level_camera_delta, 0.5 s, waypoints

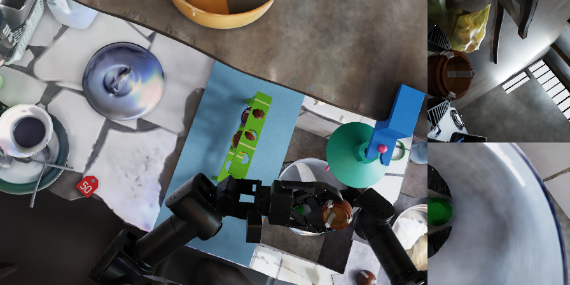R 464 1353 -55, -28 95 -17, -51 0 86, 36. L 358 804 -33, 96 -23 -13, 2 54 -84, 60. Camera 1380, 12 98 13, 99 -12 0

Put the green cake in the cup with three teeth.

R502487501500500500497 L500500500500500500459
